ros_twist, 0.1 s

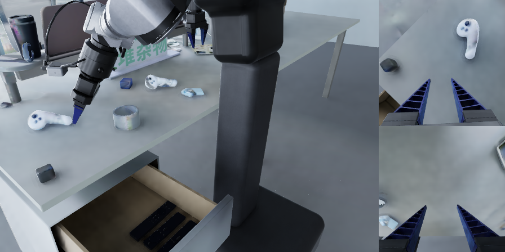R 366 -270 371, 0 -1 -100, 5 -100 1, 71. L 224 467 341, 37 34 -87, 67 -74 0, 49. Camera -506 823 754, 55 -66 -51, -76 -65 0

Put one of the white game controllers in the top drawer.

right_twist: {linear: {x: 0.000, y: 0.000, z: 0.000}, angular: {x: 0.00, y: 0.00, z: 0.00}}
right_gripper: {position: 0.072}
left_twist: {linear: {x: 0.116, y: 0.004, z: 0.007}, angular: {x: 0.02, y: -0.03, z: 0.00}}
left_gripper: {position: 0.050}
